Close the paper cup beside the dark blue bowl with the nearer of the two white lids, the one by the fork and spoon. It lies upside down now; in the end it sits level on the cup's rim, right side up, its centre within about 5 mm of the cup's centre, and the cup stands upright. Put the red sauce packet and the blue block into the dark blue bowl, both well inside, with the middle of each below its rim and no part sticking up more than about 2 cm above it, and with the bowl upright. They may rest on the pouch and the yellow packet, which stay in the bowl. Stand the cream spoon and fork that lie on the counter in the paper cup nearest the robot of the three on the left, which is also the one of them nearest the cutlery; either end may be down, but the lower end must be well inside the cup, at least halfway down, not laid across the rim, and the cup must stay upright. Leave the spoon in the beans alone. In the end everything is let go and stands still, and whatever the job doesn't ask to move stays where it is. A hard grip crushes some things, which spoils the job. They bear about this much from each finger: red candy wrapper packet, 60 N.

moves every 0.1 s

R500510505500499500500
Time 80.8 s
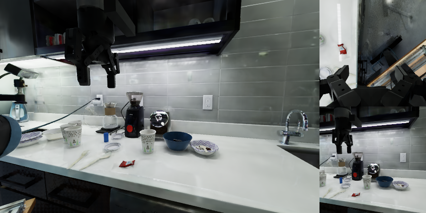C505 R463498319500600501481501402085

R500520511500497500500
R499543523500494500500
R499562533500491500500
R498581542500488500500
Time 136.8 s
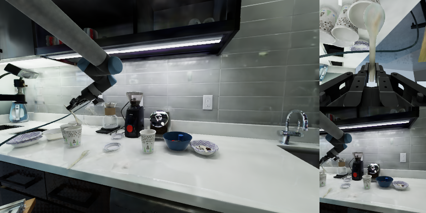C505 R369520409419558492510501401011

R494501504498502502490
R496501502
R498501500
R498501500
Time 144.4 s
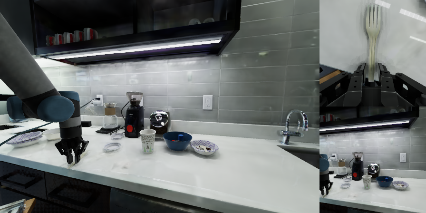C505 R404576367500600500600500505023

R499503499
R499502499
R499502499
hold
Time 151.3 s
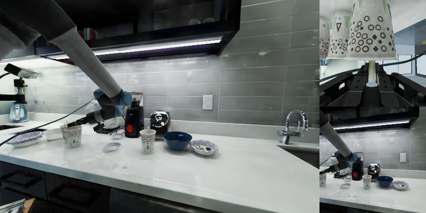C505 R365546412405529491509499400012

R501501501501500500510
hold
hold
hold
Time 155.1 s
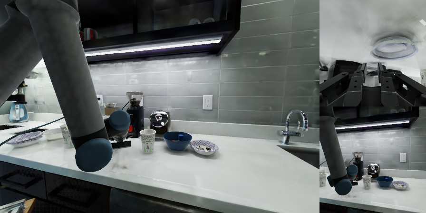C505 R442568407471558576407500464022

R498523507
R499515504
R499508502
R500504502
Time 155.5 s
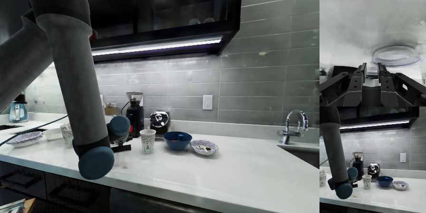C505 R442573409471558576407500464022

hold
hold
hold
hold
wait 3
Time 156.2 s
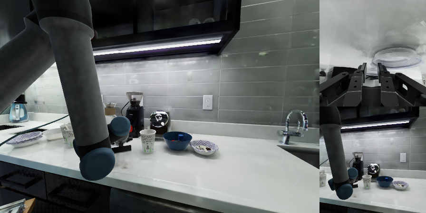C505 R442573409470558576407500464022

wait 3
R500500500
R499502499
R499502499
R499503499
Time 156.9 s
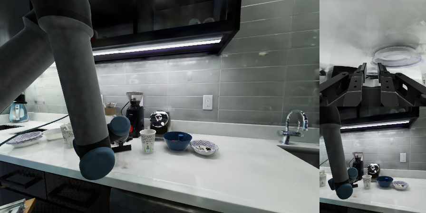C505 R442573409471557576407500464022

R500504500
R500505500
R500506500
R500506500
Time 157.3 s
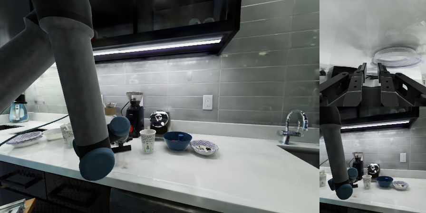C505 R442573409471557576407501464022

R500506500
R500506500
R500506500
R500506500
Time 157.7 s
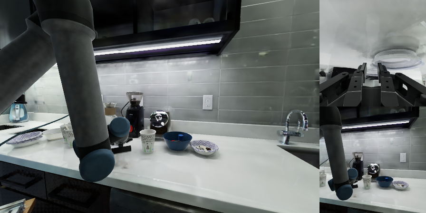C505 R442574409471557576407501464022

R500505500
R500504500
R500503500
R500503500
R500503500
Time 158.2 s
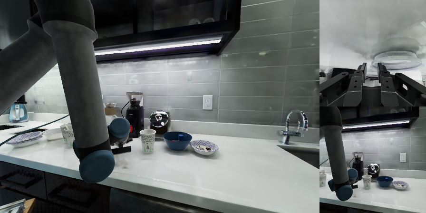C505 R441575409471557576407500464022

R500502500
hold
hold
hold
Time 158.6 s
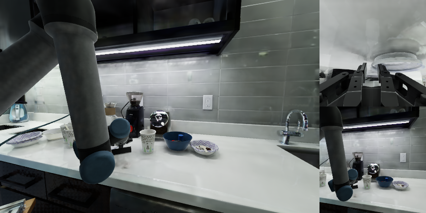C505 R441575409471557576407500464022

R500500500500500500478
R500500500500500500478
R500500500500500500478
R500500500500500500479
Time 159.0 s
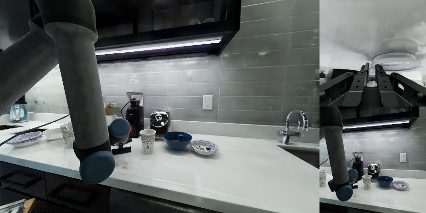C505 R442575409471557576407500464011

R500500500500500500490
R500500500500500500490
R500500500500500500490
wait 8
R500490499
R499480498
R498476496495504510490
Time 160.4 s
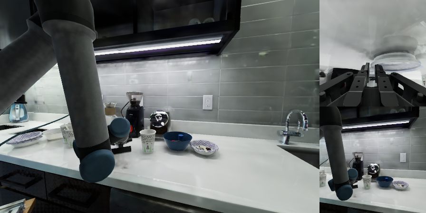C505 R441574409470558576407500464010

R497475494490508520490
R495476491482514535490
R493477488475519547490
R491478486470523556490
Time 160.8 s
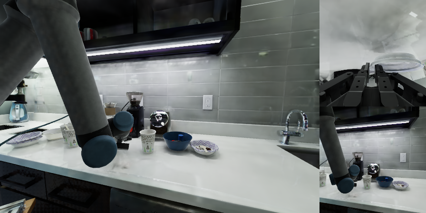C505 R440569407463559572407472475010

R490477485467525561490
R490478484466526563490
R490480484465527564490
R490483484464527564490
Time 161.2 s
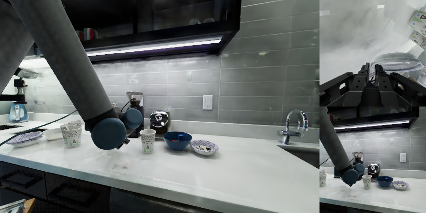C505 R437565403447555565433426507010

R490486484462528564490
R490490484458527562490
R491493484454527561490
R491498484452526559490
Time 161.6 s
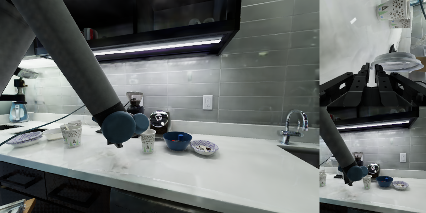C505 R435563400437546562476412541010

R492501484450525559490
R491505484449525559490
R491508485448525559490
R492509486450523556490
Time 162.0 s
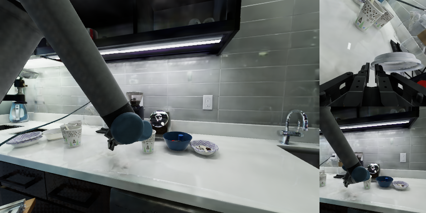C505 R432563396428536559533443575010

R493510488452522554490
R495512490462518544490
R496513491470514534490
R497517494481509522490
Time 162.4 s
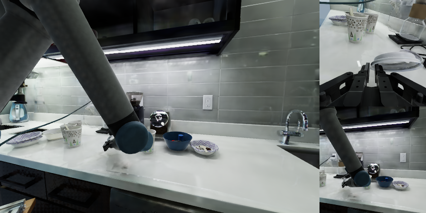C505 R431566393425528559559488580010

R499521496488506513490
R499517498494503507490
R500513498497502504490
R500507499499501502520
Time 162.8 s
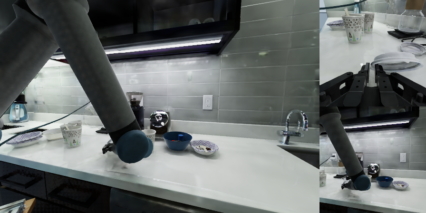C505 R431570392424526560562499578010

R500504499499501501520
R500502499500500501520
R500501499500500500520
R500500499500500500510
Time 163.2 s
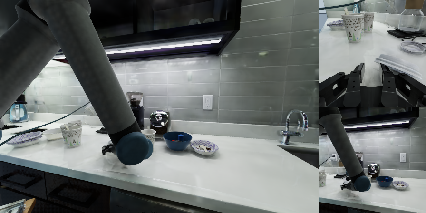C505 R431571392424526560562500578030

hold
hold
hold
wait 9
R507502495497500497500
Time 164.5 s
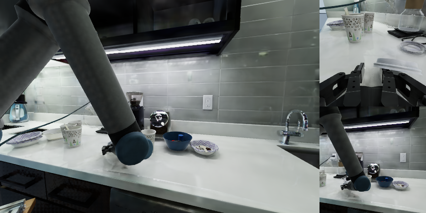C505 R431571392425526560562500578030

R514504489494500493500
R524506481491500489500
R531507476488500486500
R534506474486501484540
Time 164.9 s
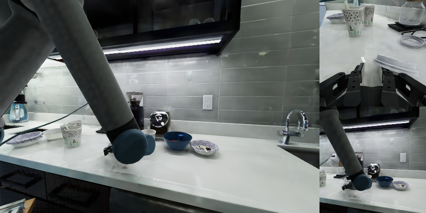C505 R434572389426534558562500578030

R534503473484503483540
R529495478479509483540
R523486483475515483540
R517479490470521483540
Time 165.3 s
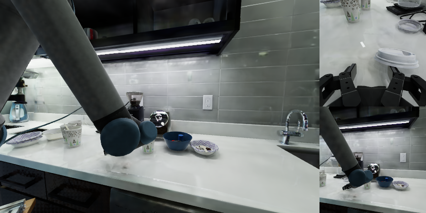C505 R442571383436555554566503575064

R512473496467526482527
R507475503468527483515
R503478508469527484514
R500483515468528483500
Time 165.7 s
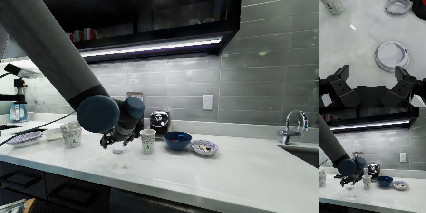C505 R444566383456576547581511558085

R498486521466530482500
R495490528464532481500
R493491534462533480500
R492493536463532480500
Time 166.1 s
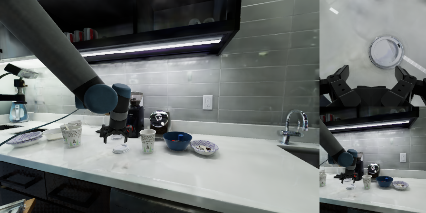C505 R443564388478593529594512532085

R492493537465531480500
R492495532471526483500
R493497526476521486500
R495498518484514491500
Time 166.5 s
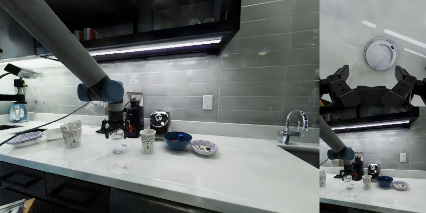C505 R442562396496600507600503508085

R497500511490508494500
R498501506495504497500
R499502503497502499500
R499502501
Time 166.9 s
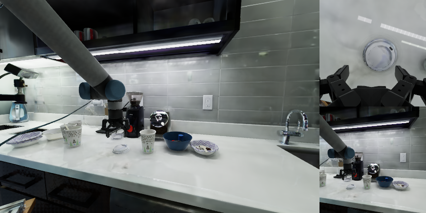C505 R441561398500600501600500503085

R499503501
R499502500
R500502500
hold
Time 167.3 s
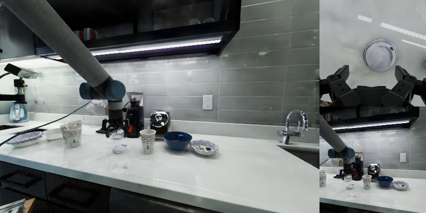C505 R441562398500600500600500502085

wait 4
R506508502
R511516504
R515525505
R517532506
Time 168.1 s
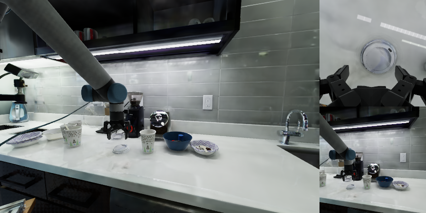C505 R443565398500600500600500502085

R515533505
R511532504
R507530502
R504527501
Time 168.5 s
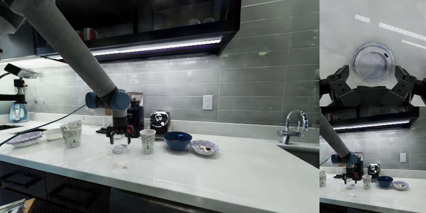C505 R446573400500600500600500502085

R502520500
R501514500
R500508500
R500505500
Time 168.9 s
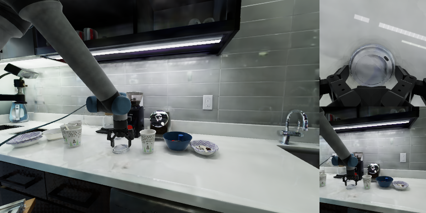C505 R446577400500600500600500502085

R499503499500500500460
R499502499500500500460
R499501499500500500460
R499501499500500500460
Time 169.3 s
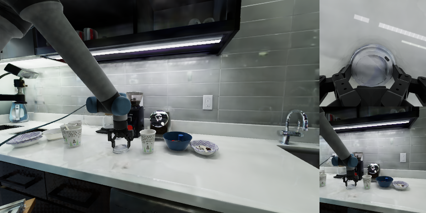C505 R446577400500600500600500502074

R499498498500500500460
R499496498500500500460
R499496498500500500460
R499496499
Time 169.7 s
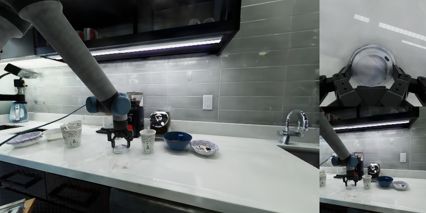C505 R446577399500600500600500502073

R500496499
R500497500
R500497500
R500497500
R500497500
R500497500
R500498500
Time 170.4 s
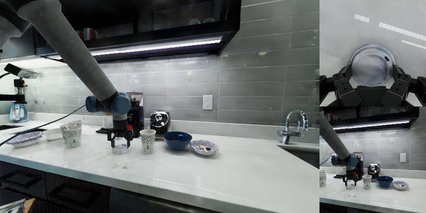C505 R446576399500600500600500502073

hold
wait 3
R501491500500504500490
R501481500500508500490
R506459500500517500490
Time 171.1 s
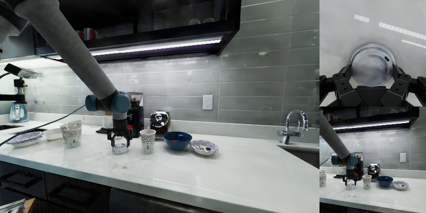C505 R446574399500600500600500500073

R511441500500525500490
R521423499500534500490
R530412498500541500490
R541414497500542500490
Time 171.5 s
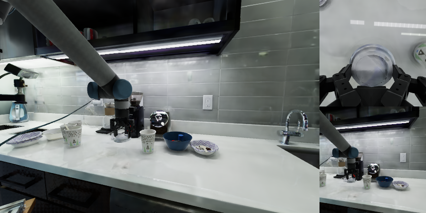C505 R450558399500600500597500475073

R549421495500542500490
R548439495500535500490
R544455496500528500490
R532472497500518500490
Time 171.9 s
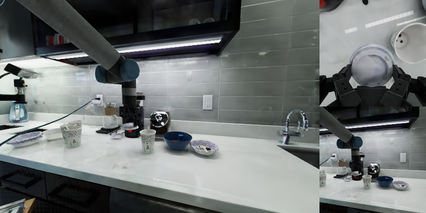C505 R461543397499600499585500447073

R521484499500511500490
R512491500501506500490
R506495500501503500490
R503497501
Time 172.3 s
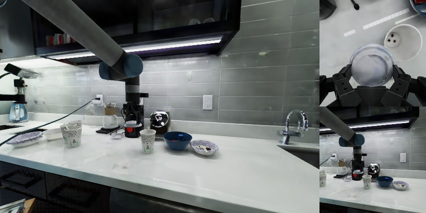C505 R465540397499600500581500442073

R502498501
R501498501
hold
hold
hold
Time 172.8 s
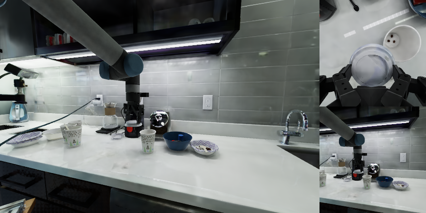C505 R465539397499600500581501441073

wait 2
R510502499
R519503498
R539504496
R555507495
R558513494
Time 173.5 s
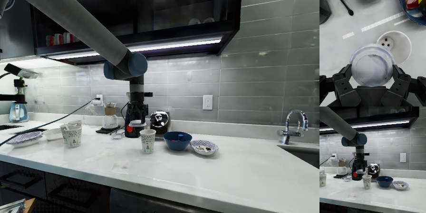C505 R473539397500600501581501441073

R556519494
R542525495
R529529496
R517524498
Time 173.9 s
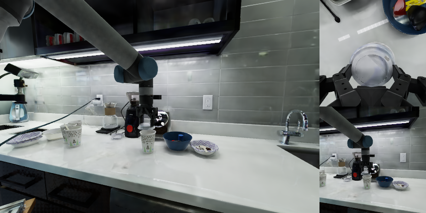C505 R484543396500600501581501441073

R509519498
R504513499
R501509499
R500507499
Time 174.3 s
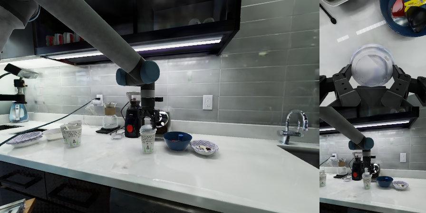C505 R486546396500600501581500441073

R499506498
R499505498
R499504498
R499503499
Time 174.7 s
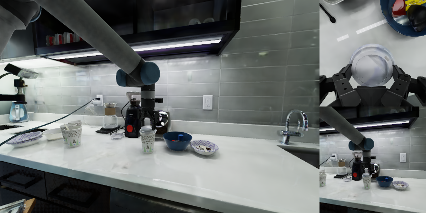C505 R485547395500600500581501441073

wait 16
R501500500
R501501500
hold
R500502500
R500503500
R500503500
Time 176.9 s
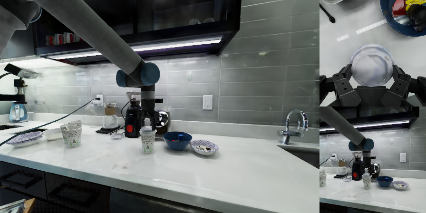C505 R485548395500600500581501441073

R500505500
R499506499
R499506499
R499507499
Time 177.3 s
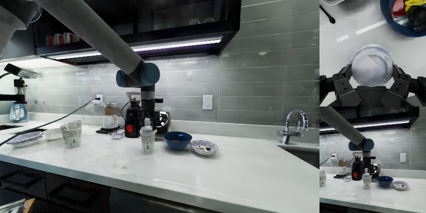C505 R486548396500600501581500441073

R499508499
R499508499
R499507499
R500500500500500500490
